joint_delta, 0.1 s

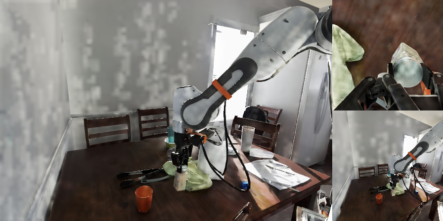R joints -5 3 8 -135 -3 138 5, 505 27 197, -1 -3 -100, -3 100 -3, 44. Camera 174 570 572, 61 -77 -20, -78 -62 3

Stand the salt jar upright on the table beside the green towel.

R484445482414541549460460
